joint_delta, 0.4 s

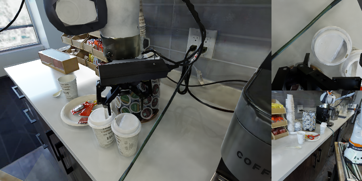R joints -9 6 -45 -125 7 130 -96, 322 -436 166, 0 1 -100, -60 80 1, 89. Camera 2 -615 456, 78 35 -52, 40 -92 -3

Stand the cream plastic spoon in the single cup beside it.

R502492497496495500503500
